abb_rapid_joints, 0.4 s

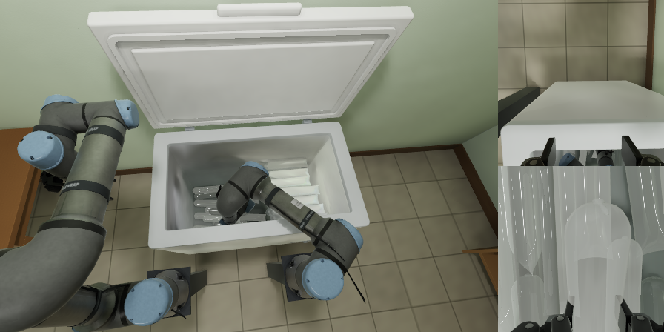R joints -47 -194 -77 1 90 -39, 466 -4 113, 1 1 -100, 99 -14 1, 40. L joints 93 -79 95 74 90 92, 351 409 910, 0 0 -100, 100 0 0, 64. Camera 78 1 1688, 38 -9 -92, -11 -99 5
T_ROB_R: MoveAbsJ [-46.8,-193.6,-76.7,1.0,89.9,-38.6], vmax, fine, tool0;
T_ROB_R: g_MoveTo 39.9;
T_ROB_L: MoveAbsJ [92.6,-79.1,95.4,73.8,90.2,92.3], vmax, fine, tool0;
T_ROB_L: g_MoveTo 64.3;

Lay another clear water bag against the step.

T_ROB_R: MoveAbsJ [-47.6,-194.4,-75.7,2.5,85.1,-40.7], vmax, fine, tool0;
T_ROB_R: g_MoveTo 0.5;
T_ROB_L: g_MoveTo 63.8;
